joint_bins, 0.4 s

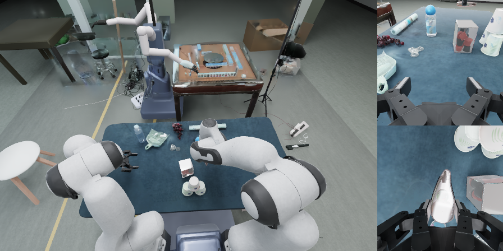R joints 6 0 16 -140 0 140 140, 445 -64 173, 0 1 -100, -30 95 1, 36. L joints 25 22 16 -130 -60 99 110, 428 376 132, 26 -84 -47, -96 -29 0, 85. Camera -67 17 1117, 63 2 -78, 1 -100 -2

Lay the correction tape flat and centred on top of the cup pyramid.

138 100 135 113 141 116 92 0 128 128 128 128 128 128 128 254
